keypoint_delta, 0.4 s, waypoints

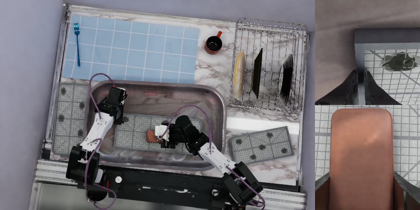R 9 1457 65, -85 53 3, 4 0 100, 52. L -186 1478 137, 2 99 10, 100 -1 -8, 7. Camera 1505, 0 99 14, 100 0 0

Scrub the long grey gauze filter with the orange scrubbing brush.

R573511497508510543507510464 L500510496491501495505501493
